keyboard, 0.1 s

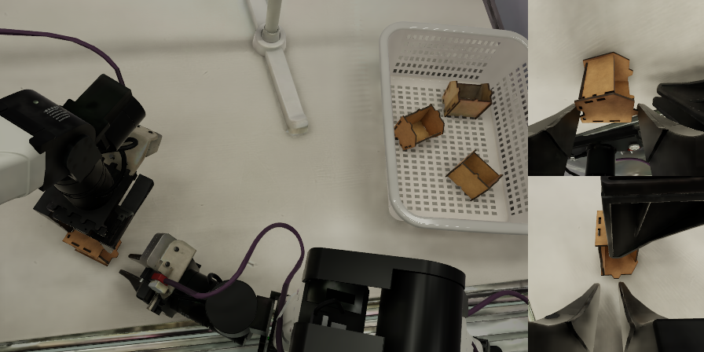R -129 676 126, -89 11 43, 44 0 90, 21. L -181 653 168, 0 100 1, 91 1 -42, 60. Camera 719, 8 93 37, 100 -9 0

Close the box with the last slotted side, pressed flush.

R> x1 L> f1 x10
